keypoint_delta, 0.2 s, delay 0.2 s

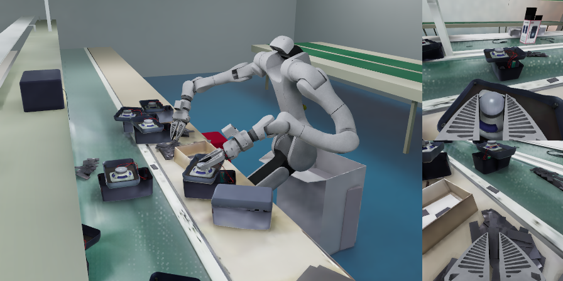R -209 790 2201, -24 72 -65, -94 0 34, 18. L -36 715 1653, -86 50 -9, -11 0 99, 51. Camera 869, 0 34 94, 100 0 0

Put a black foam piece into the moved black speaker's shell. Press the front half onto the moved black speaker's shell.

R504469484498483488531483472 L514496480509499499489498579
